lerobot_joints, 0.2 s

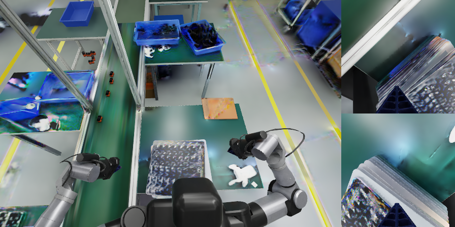R joints -31 -74 -13 -118 -95 106 6, 336 -300 301, 26 19 -95, -78 -53 -32, 0. L joints 100 89 110 -126 126 64 24, 268 340 302, 26 -23 -94, 74 -58 35, 0. Camera 68 48 1243, 50 -1 -87, -4 -100 -1
{"right_j1.pos": -31.2, "right_j2.pos": -74.3, "right_j3.pos": -12.9, "right_j4.pos": -117.7, "right_j5.pos": -94.7, "right_j6.pos": 105.8, "right_j7.pos": 5.5, "right_grip.pos": 0, "left_j1.pos": 100.3, "left_j2.pos": 89.0, "left_j3.pos": 109.6, "left_j4.pos": -126.0, "left_j5.pos": 126.0, "left_j6.pos": 63.8, "left_j7.pos": 24.3, "left_grip.pos": 0}

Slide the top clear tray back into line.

{"right_j1.pos": -28.8, "right_j2.pos": -79.2, "right_j3.pos": -11.5, "right_j4.pos": -114.1, "right_j5.pos": -102.1, "right_j6.pos": 102.2, "right_j7.pos": 12.1, "right_grip.pos": 0, "left_j1.pos": 98.3, "left_j2.pos": 94.6, "left_j3.pos": 108.6, "left_j4.pos": -120.8, "left_j5.pos": 128.0, "left_j6.pos": 69.1, "left_j7.pos": 14.3, "left_grip.pos": 0}
